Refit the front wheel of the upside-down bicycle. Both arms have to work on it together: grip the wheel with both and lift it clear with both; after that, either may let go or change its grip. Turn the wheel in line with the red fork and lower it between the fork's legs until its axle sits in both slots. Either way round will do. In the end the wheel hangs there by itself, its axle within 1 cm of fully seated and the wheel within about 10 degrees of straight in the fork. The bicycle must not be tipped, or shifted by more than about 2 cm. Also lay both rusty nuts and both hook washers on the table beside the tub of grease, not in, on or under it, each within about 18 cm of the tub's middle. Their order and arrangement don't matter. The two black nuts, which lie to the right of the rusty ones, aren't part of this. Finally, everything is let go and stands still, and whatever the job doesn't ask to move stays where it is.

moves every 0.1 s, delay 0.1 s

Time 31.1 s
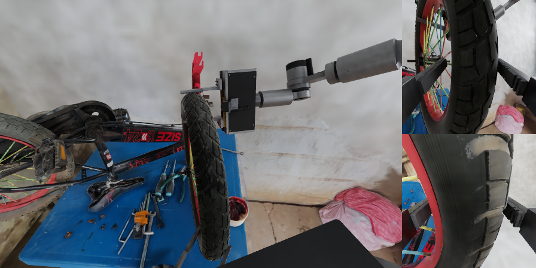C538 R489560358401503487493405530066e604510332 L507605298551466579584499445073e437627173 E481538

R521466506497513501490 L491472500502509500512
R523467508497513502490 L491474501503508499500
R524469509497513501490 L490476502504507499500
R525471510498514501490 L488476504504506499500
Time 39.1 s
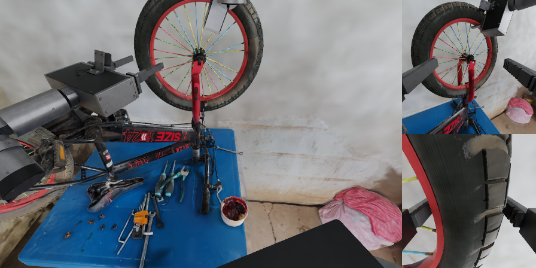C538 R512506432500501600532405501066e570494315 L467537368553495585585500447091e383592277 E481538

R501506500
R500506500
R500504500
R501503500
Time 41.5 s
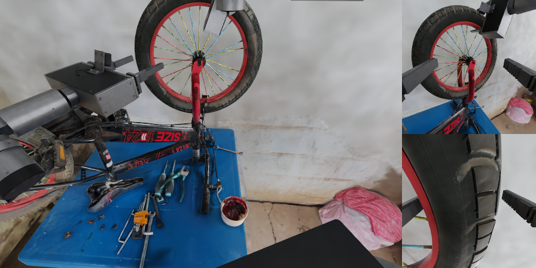C538 R513507433501500600534406499092e570494316 L467537368553495585585500447091e383592277 E481538

hold
hold
R500500497 L501505501499499500500
R500500494 L502510502498498500500
R500499488 L504520503497495500500
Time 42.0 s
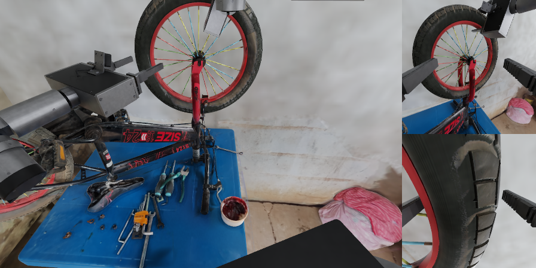C538 R513507432501500600534406499092e570494315 L467538369552495585585499448091e385593277 E481538

R500499483 L506530504496493500500e533529494
R500499478 L506539504495491499494e542536489
R500499474 L507545503493490498494
R504499474 L505546502493490499494
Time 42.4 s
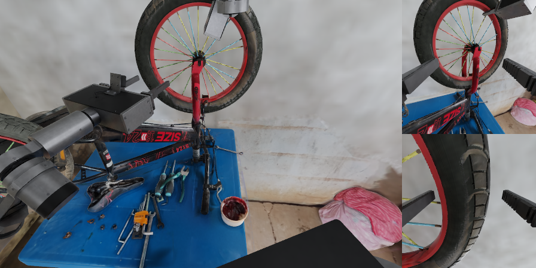C538 R513507424501500600534406499092e572491311 L469552370542501591591496459088e397604274 E481538

R506500474 L503547502493490499500e542531478
R517502476 L502547500493490499494e544530474
R528504477 L501547499492490499495
R538507478 L499546498492490500495
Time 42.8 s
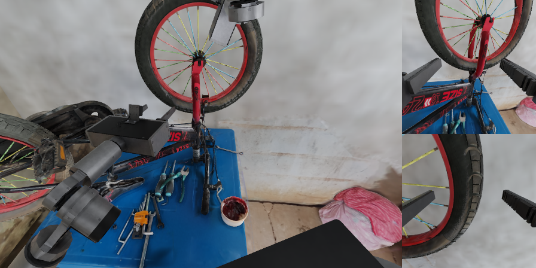C538 R518508412501500600534406500092e577486304 L470573371527510596596491473081e414617265 E481538

R545508478 L496546496493490500500e535519470
R549508479 L494546495493490500494e537519467
R550509479 L494547494492490499495
R548508479e546500485 L491545493492490500495
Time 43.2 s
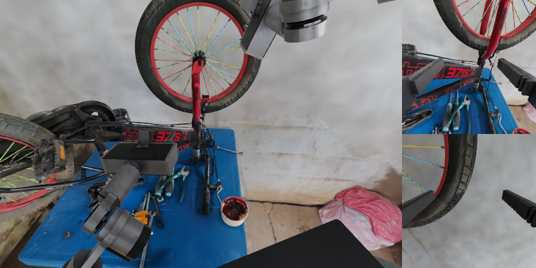C538 R537513403501500600534406500092e593482296 L469593369513521597599489490074e426624253 E481538

R547508480e547504485 L488544492493490501500e523509473
R538507485 L486543491493490500495e524508472
R528504488 L485544490492490500500
R517503493 L482542490493491500494
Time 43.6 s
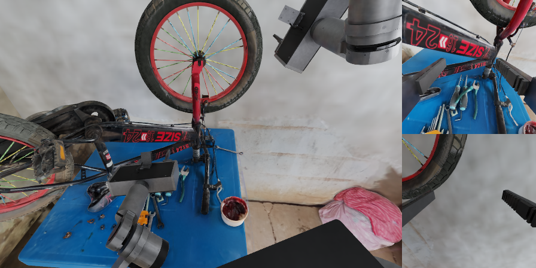C538 R555516395501500600534406500092e609483290 L463612366498532595599489506068e434628243 E481538

R508500497 L480541489493491500500
R503500499 L478539488493491501495e511504480
L477537487494491501500e511503480
L475538485493491500495
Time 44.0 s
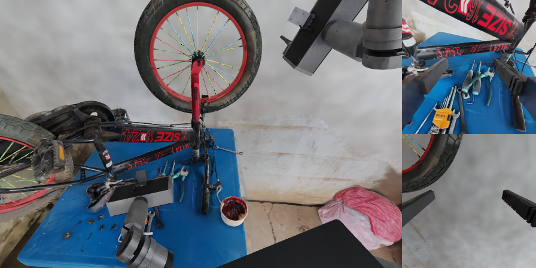C538 R559517394501500600534406499092e613484288 L454630361485541590597491521062e437630236 E481538

L473536486493491500500
L470533486494491500495
L469531485494492501500
L468529484495492501495
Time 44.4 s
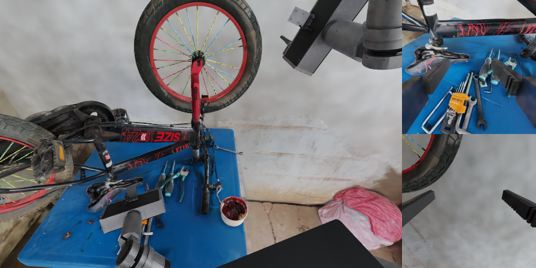C538 R559517394501500600534406499092e613484288 L442645355473550583594494534056e437632230 E481538

L467528484495492500500
L465526484495493500495
L464525484495493500500
L463523483495493500500
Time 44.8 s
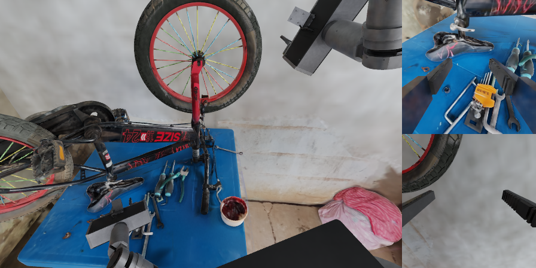C538 R559517394501500600534406499092e613484288 L427657348464556575589498545050e434634226 E481538

L463521483496493499500
L467520487497495499495
L470519491497496500495
L477518497498497500500
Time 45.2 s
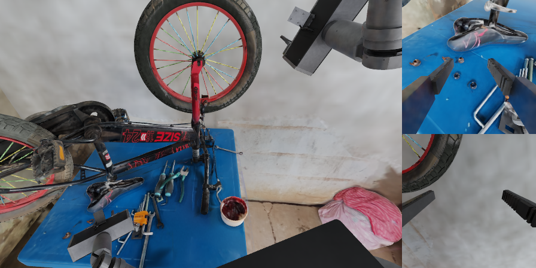C538 R559517394501500600534406499092e613484288 L412667341458560568585500553046e430636223 E481538

L484516502499498500500
L490514505e498499503
L494512507
L497508505
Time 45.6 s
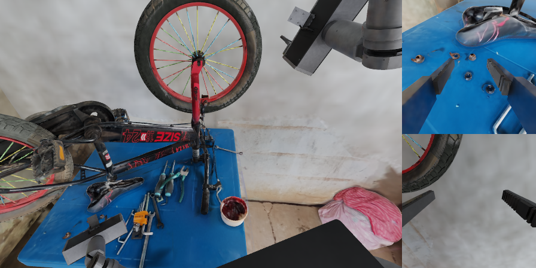C538 R559517394501500600534406499092e613484288 L405674342456562565583500556045e427637222 E481538

L498504503
L499502502
hold
hold
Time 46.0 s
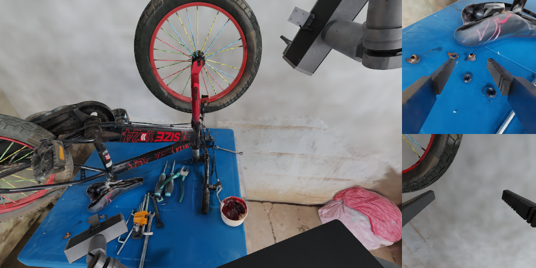C538 R559517394501500600534406499092e613484288 L405676343456561565583500556045e426636224 E481538

hold
L498503503500499500495
L497506507500498500495
L495509511500496500488
L494511514500495500490
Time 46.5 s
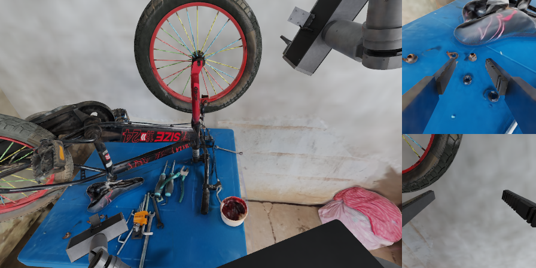C538 R559517394501500600534406499092e613484288 L404679345454562564582500558039e426636226 E481538

L494509513500497500492
L494507511500498500495
L495505508
L496503506
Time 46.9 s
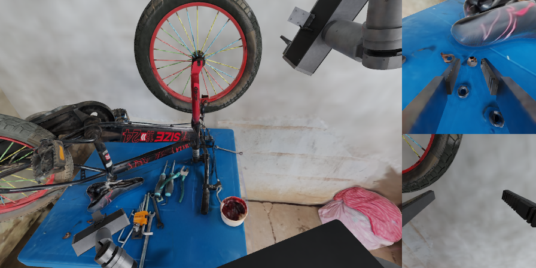C538 R559517394501500600534406499092e613484288 L401683350451562562579500562029e426634232 E481538

L497504505
L497504505
L497503504
L497504503
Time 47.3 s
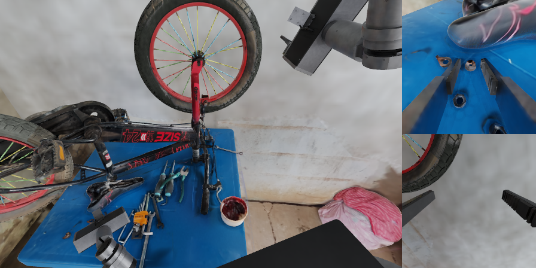C538 R559517394501500600534406499092e613484288 L400684352451562562579500562028e425634235 E481538

L498503502
L499501501
L500501500500500500494
L500501500500500500494
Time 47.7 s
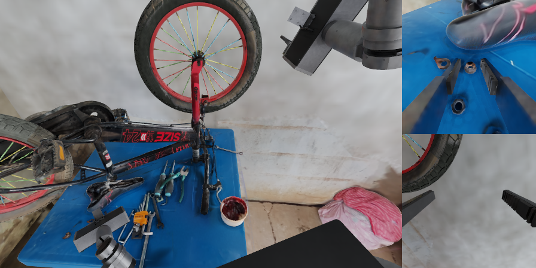C538 R559517394501500600534406499092e613484288 L399685353451561562579500562027e424633236 E481538

L500500500500500500488
L500500500500500500488
L500500499500500500490
L500500500500500500492
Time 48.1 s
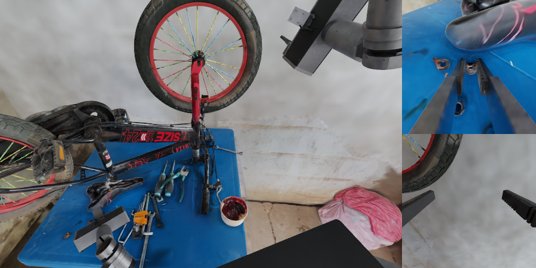C538 R559517394501500600534406499092e613484288 L399685354451561562579500562014e424633236 E481538

L500500500500500500492
L500499500500500500495
L500500500500500500495
L500500500500500500504
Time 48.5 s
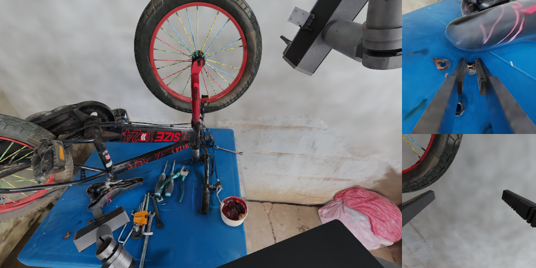C538 R559517394501500600534406499092e613484288 L399685354451561562579500562014e424633236 E481538

hold
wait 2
L501498499
L501496497
L505491493
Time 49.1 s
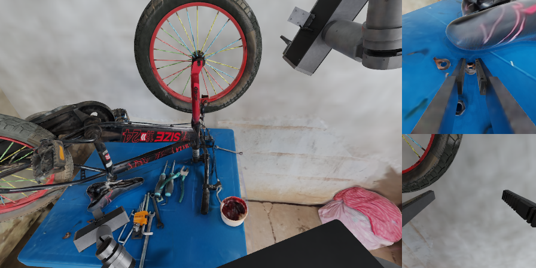C538 R559517394501500600534406499092e613484288 L399685353451561562579500562014e424634235 E481538

L508488490
L514483486500502500500
L520479483
L529482483500506500500
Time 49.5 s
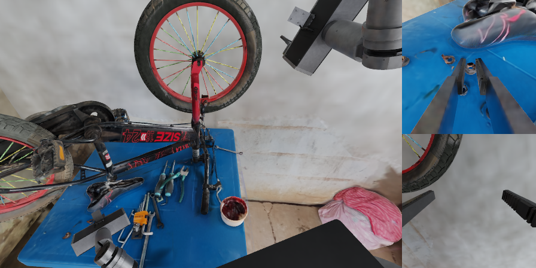C538 R559517394501500600534406499092e613484288 L403679348452561563579500561014e427635230 E481538

L535484485500511500500
L542489489500515500500
L547493492499517500500
L550494494499518500500
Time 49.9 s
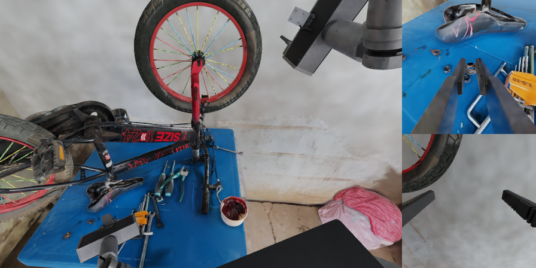C538 R559517394501500600534406499092e613484288 L420673343464561570589501545014e430636221 E481538

L550494495500519499500
L549494494500519500500
L550494494500519500500
L550494494500519500500
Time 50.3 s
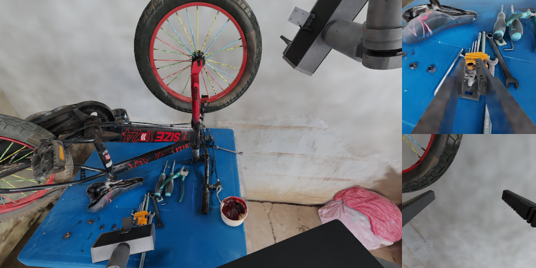C538 R559517394501500600534406499092e613484288 L442670341486562577598501518014e428637216 E481538

L550494494500519499500e502500495
L549497493500519499500e505499496
L550500492500518500500
L551502492500518500500
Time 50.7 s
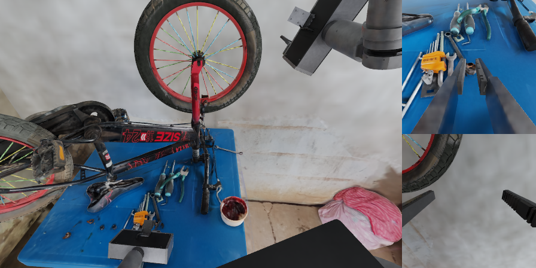C538 R559517394501500600534406499092e613484288 L464669338509562578599500488014e427638215 E481538

L552504492500519500500
L550505492500519500500e506498504
L550505491500519500500e511497504
L552505490500518499500
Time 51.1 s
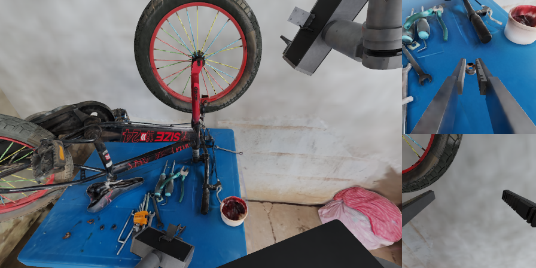C538 R559517394501500600534406499092e613484288 L486671334531562572592501460014e427637219 E481538

L551505491500519499500
L550505493500519500500
L549505493500518500500e516493516
L543509497500514500500e525491509
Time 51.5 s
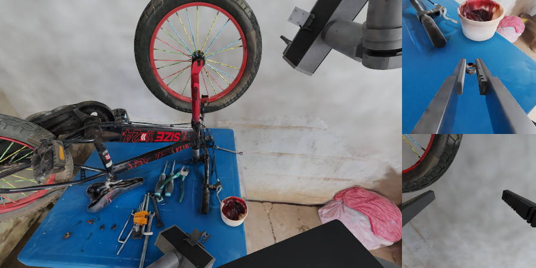C538 R559517394501500600534406499092e613484288 L509675330550562560576501435014e427636227 E481538

L538511500500511499500
L529515504500507499500
L519517509500503499500e520491507
L512514507e521492500
